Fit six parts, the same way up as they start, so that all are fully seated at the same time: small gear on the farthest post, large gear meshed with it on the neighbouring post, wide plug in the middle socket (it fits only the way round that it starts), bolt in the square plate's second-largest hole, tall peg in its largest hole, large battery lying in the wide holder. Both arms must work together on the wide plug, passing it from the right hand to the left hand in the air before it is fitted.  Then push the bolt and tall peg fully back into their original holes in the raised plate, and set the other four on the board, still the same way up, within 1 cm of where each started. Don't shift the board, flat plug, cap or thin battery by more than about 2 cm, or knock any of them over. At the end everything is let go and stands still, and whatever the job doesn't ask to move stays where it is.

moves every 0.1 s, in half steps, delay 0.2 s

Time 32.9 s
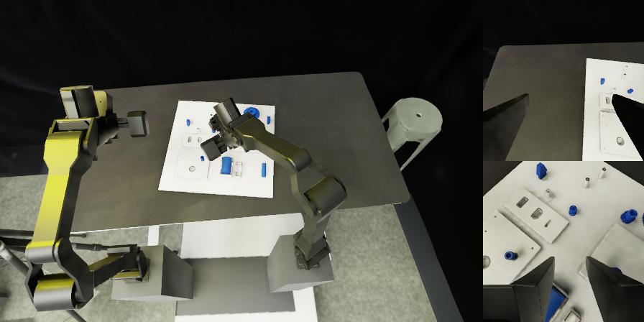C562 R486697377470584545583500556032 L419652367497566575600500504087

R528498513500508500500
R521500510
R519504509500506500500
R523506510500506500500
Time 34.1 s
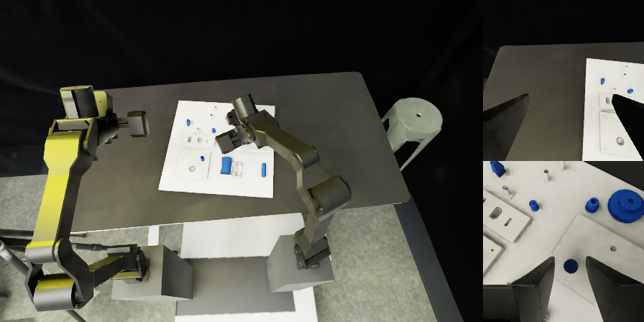C562 R498700383476584548589499546032 L419652367497566575600500504087

R500514502
R500512500
R500510500
R502508500
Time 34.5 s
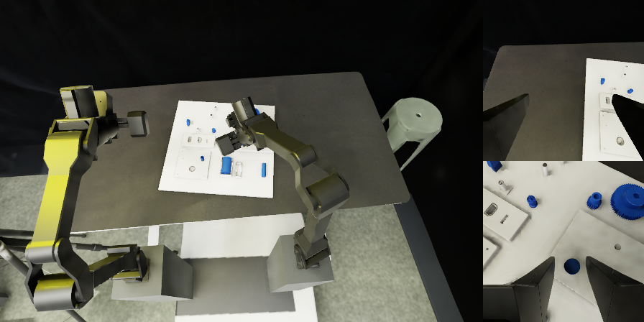C562 R498703383476584548589500546032 L419652367497566575600500504087

R502508500
R500508502
R500508502
R500510500
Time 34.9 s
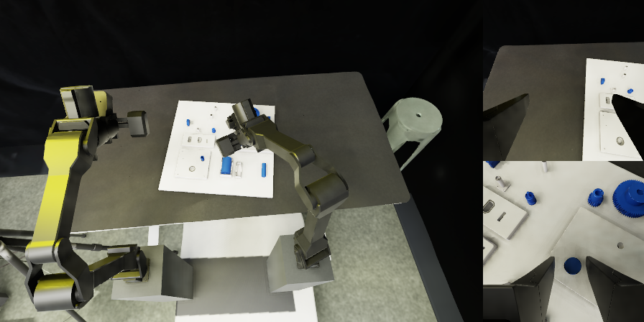C562 R498705383476584548589500546032 L419652367497566575600500504087

R500508500
R502508500
R502508502
R500510500
